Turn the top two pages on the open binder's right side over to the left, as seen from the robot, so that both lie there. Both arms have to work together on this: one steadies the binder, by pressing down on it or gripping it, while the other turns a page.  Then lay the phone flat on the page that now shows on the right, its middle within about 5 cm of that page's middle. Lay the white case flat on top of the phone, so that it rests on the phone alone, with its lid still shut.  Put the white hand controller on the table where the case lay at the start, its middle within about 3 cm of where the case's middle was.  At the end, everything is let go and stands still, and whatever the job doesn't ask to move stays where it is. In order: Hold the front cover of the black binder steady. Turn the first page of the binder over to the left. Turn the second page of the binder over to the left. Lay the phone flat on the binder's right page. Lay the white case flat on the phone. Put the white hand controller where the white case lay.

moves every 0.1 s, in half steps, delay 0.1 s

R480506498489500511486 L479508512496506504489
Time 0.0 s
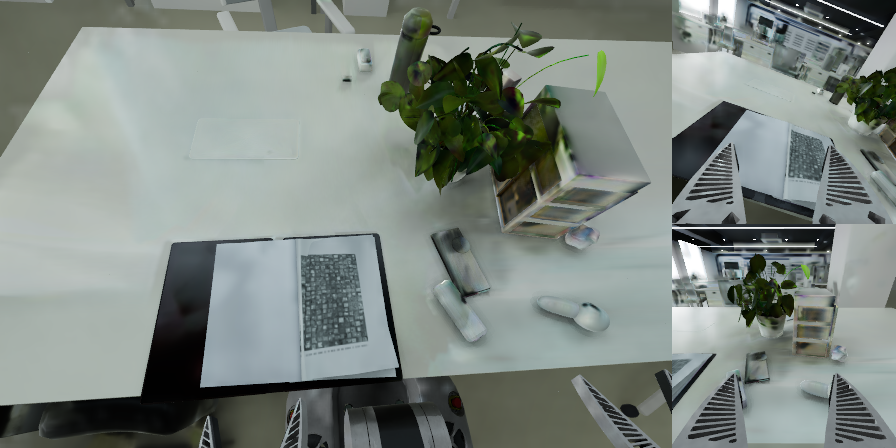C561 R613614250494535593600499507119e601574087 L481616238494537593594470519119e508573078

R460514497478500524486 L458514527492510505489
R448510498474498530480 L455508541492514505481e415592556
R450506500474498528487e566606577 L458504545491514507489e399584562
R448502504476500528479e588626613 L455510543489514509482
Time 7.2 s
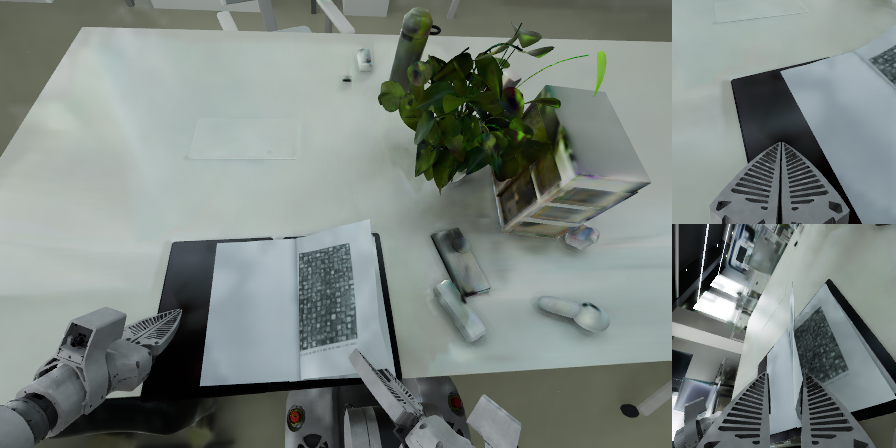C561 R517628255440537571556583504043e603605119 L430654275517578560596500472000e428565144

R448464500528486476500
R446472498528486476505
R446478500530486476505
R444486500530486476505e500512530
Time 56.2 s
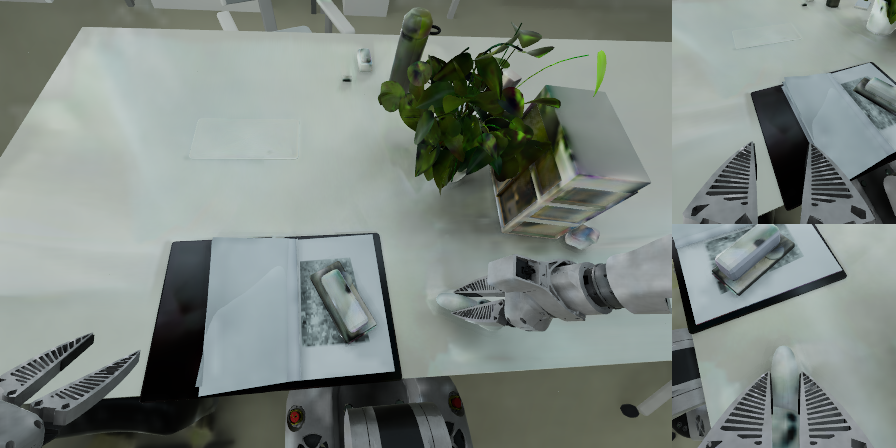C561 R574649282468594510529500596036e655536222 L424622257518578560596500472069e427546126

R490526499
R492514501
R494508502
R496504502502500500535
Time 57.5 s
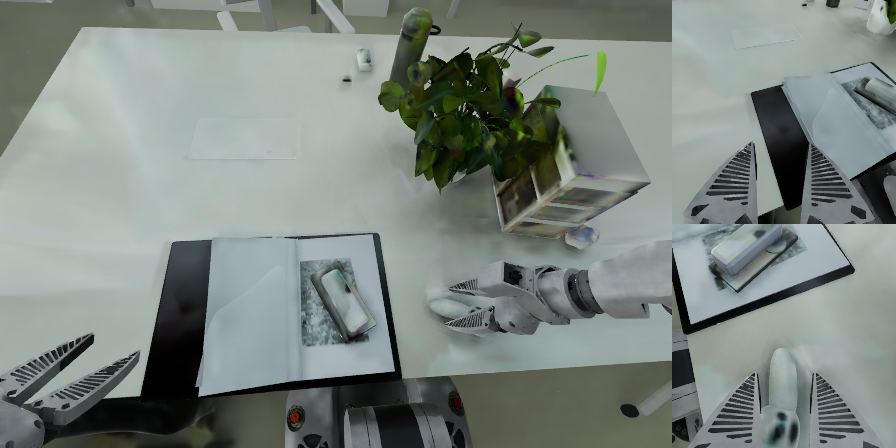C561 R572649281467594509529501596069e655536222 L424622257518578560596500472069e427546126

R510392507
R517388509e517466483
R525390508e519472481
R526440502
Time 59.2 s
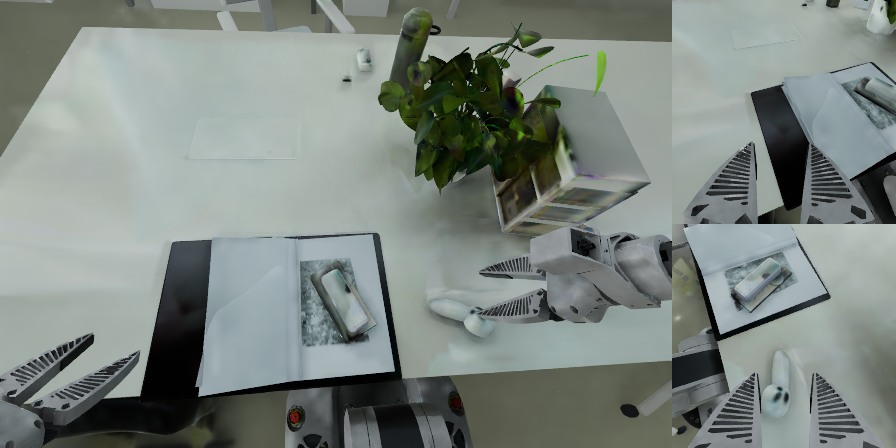C561 R576625282467594510529500596069e658528219 L424622257518578560596500472069e427546126

hold
hold
hold
hold
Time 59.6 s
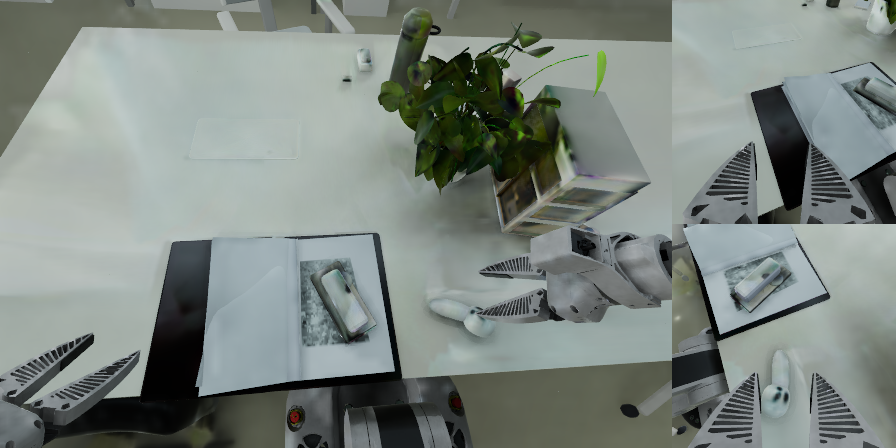C561 R576625282467594510529500596069e658528219 L424622257518578560596500472069e427546126

hold
hold
hold
hold
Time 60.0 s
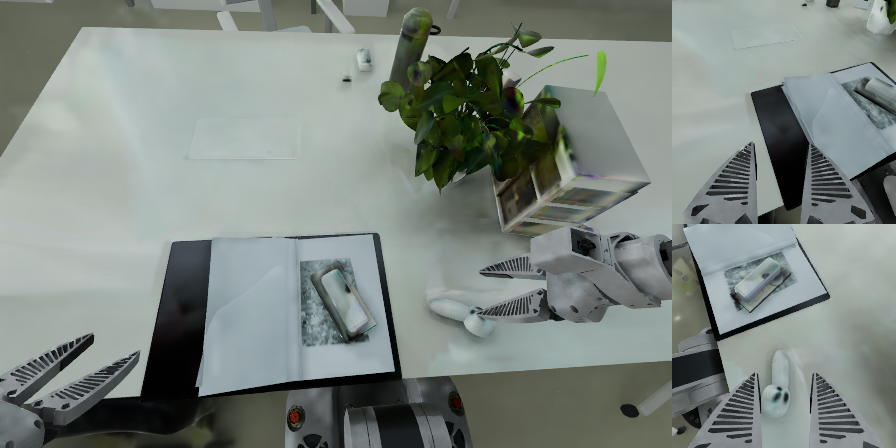C561 R576625282467594510529500596069e658528219 L424622257518578560596500472069e427546126

done
